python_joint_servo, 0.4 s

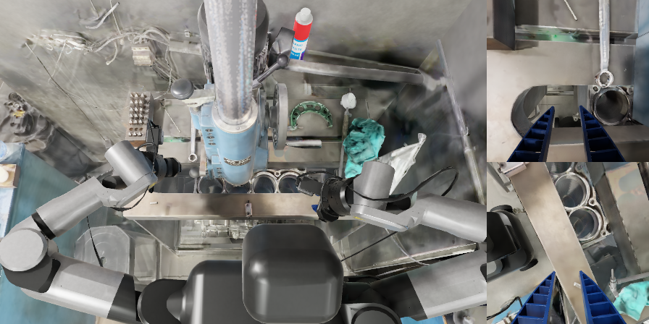R joints 58 -123 -84 -142 74 -64 92, 277 -173 92, 21 21 -96, 91 -39 12, 31. L joints -89 97 -80 -123 -92 -60 -145, 397 276 52, 37 -10 -92, 5 -99 12, 33. Camera 27 48 1048, 36 -1 -93, 0 -100 0
right.servo_j([1.008, -2.155, -1.469, -2.477, 1.295, -1.112, 1.612])
right.gripper.move(0.031)
left.servo_j([-1.546, 1.698, -1.395, -2.142, -1.599, -1.054, -2.524])
left.gripper.move(0.033)

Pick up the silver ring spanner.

right.servo_j([0.999, -2.100, -1.530, -2.570, 1.262, -0.959, 1.304])
right.gripper.move(0.027)
left.servo_j([-0.934, 1.394, -0.772, -2.064, -2.077, -1.047, -2.692])
left.gripper.move(0.026)
